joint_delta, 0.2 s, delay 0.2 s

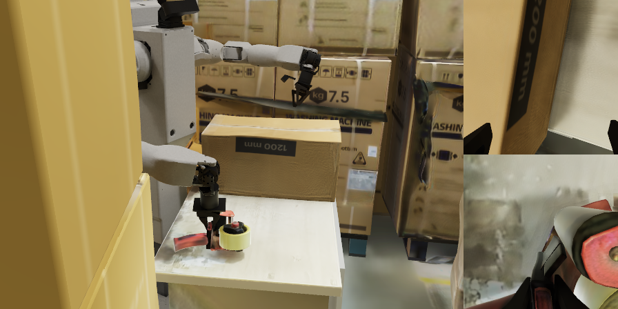R joints -44 -64 67 102 11 -1 76, 480 -292 87, -12 17 -98, 84 54 -1, 18. L joints -56 75 56 -104 26 -54 99, 369 527 306, -9 -45 -89, -55 77 -34, 89. Camera 1347 -1464 865, -52 78 -34, 83 56 0

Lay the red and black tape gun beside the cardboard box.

R492531502508507466514482 L500500500500500500500501
